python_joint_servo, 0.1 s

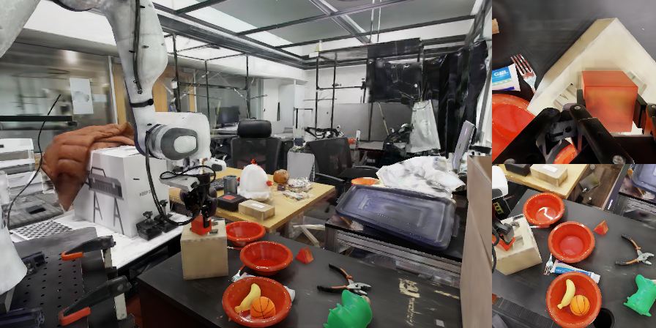R joints 18 32 -2 -134 3 167 -4, 482 140 172, 0 1 -100, -28 96 1, 46. Camera 153 -585 525, 56 80 -21, 82 -58 -2
arm.servo_j([0.310, 0.564, -0.027, -2.333, 0.049, 2.921, -0.064])
arm.gripper.move(0.046)

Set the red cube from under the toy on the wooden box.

arm.servo_j([0.314, 0.552, -0.032, -2.340, 0.048, 2.916, -0.058])
arm.gripper.move(0.006)
